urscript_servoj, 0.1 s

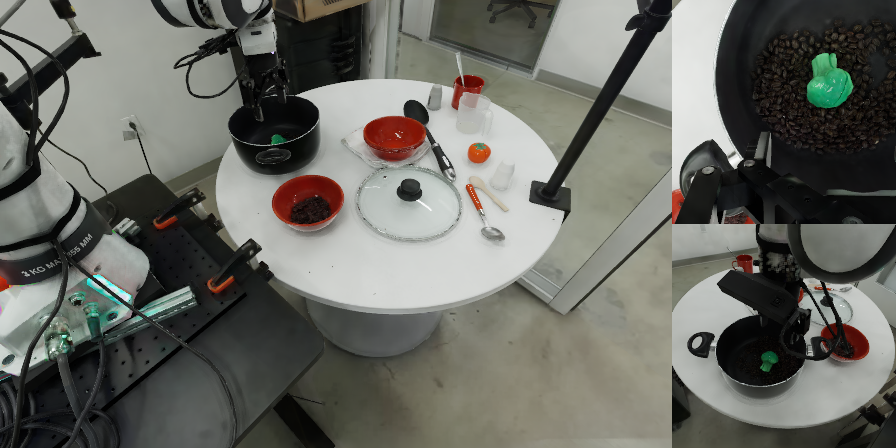R joints 6 23 12 -132 -11 154 104, 488 176 147, -1 1 -100, 97 23 -1, 88. Camera 76 -477 578, 44 48 -76, 69 -72 -6
servoj([0.1104, 0.4068, 0.2083, -2.3112, -0.1864, 2.6832, 1.8148])
rq_move(0)

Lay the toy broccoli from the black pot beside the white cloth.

servoj([0.1496, 0.4557, 0.1789, -2.2704, -0.2194, 2.6999, 1.8615])
